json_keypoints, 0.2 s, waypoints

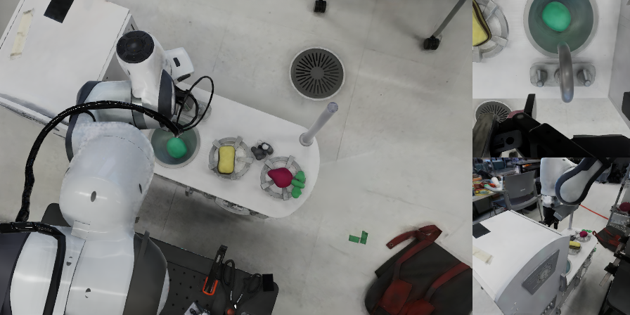R 674 159 238, 2 -1 -100, -3 100 -1, 87. Camera 425 -128 1302, 16 6 -99, 37 -93 0
{"arm": {"points": [670.7, 160.0, 358.0, 675.1, 105.5, 238.6, 672.3, 212.1, 237.5]}}

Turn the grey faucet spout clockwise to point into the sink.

{"arm": {"points": [654.8, 157.7, 385.2, 656.5, 104.4, 265.2, 653.6, 210.6, 265.1]}}
